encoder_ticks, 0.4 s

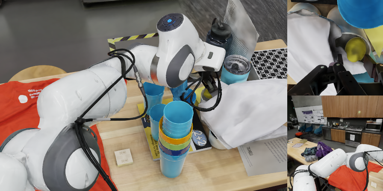R joints -33 66 -33 -51 12 135 40, 701 536 141, 47 0 -88, -2 100 0, 41. Camera 284 -121 983, 18 62 -76, 96 -28 0
1674,2798,1678,1470,2186,3583,2505,41

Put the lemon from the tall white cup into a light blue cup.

1679,2799,1678,1451,2188,3603,2506,41
